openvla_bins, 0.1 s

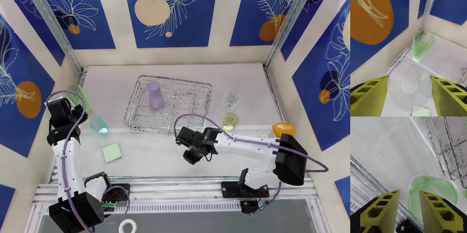R 77 167 912, -14 33 94, 63 -70 34, 36. L -442 -5 858, -43 -25 87, 81 -53 25, 72. Camera 950, -1 -52 -85

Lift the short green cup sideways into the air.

128 128 128 128 128 128 98 137 123 136 131 132 141 86
